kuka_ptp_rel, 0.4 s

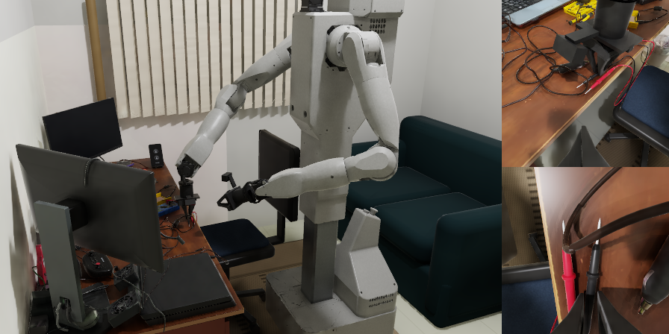R joints -52 -22 92 52 -12 -28 44, 606 -80 18, 1 15 -99, 100 -8 0, 11. L joints 0 34 -35 -92 20 10 17, 510 79 133, 58 -66 -47, -75 -66 0, 0. Torso joints -146. Base. Camera 958 1634 876, -33 -88 -34, -94 35 0

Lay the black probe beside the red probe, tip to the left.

R: GRIP(12.3)
